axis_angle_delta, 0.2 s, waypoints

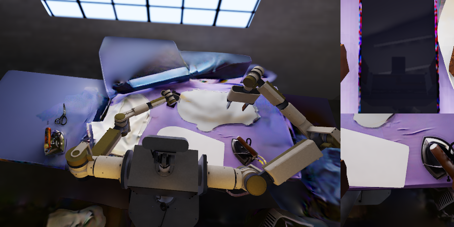R 425 -381 406, -2 1 -100, -4 -100 -1, 84. L 704 -3 30, 44 -14 -89, -32 -95 0, 84. Camera -168 -22 1323, 49 2 -87, 8 -100 2

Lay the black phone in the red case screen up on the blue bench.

right rotation: 0.01 1.00 0.00 0.1
left position: -0.6 0.3 -0.1; gripper: 8.4
